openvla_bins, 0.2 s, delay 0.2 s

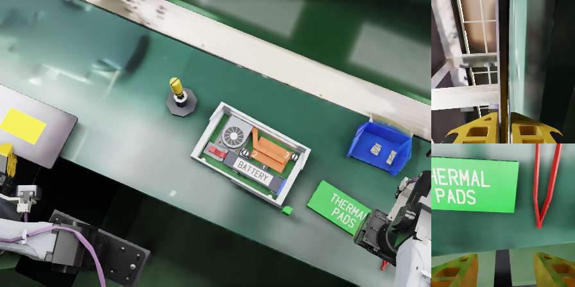R 293 178 945, 0 24 97, 87 47 -11, 40. L -415 13 1052, 38 -88 27, -6 27 96, 5. Camera 1064, 0 -24 -97

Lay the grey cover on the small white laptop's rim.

128 128 128 128 128 128 108 128 128 127 127 129 128 0
